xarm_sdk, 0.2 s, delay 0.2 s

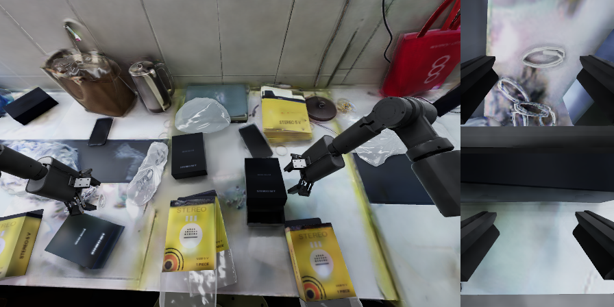R 511 -278 49, -6 33 -94, 100 2 -6, 68. L 442 389 39, 0 0 -100, -97 -23 0, 73. Camera 288 -99 635, 49 4 -87, 4 -100 -3
right.set_servo_cartesian([511.5, -277.9, 49.4, -176.4, -19.4, 90.2])
right.set_gripper_position(748)
left.set_servo_cartesian([442.0, 388.5, 39.0, 179.9, 0.0, -76.6])
left.set_gripper_position(798)

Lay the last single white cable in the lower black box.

right.set_servo_cartesian([511.4, -278.1, 49.2, -176.4, -19.3, 90.2])
right.set_gripper_position(763)
left.set_servo_cartesian([442.0, 388.2, 33.3, 179.9, 0.1, -76.6])
left.set_gripper_position(813)
